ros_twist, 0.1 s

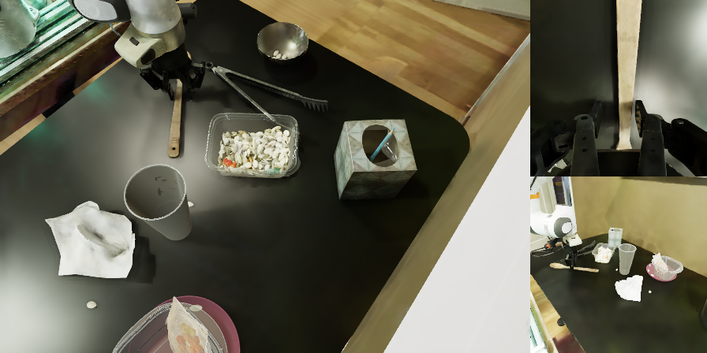R 352 187 19, 0 1 -100, -72 -70 0, 40. Camera 877 -109 723, -30 34 -89, 75 66 0

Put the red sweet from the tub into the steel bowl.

twist: {linear: {x: 0.046, y: -0.008, z: 0.180}, angular: {x: -0.02, y: 0.02, z: 0.14}}
gripper: {position: 0.039}
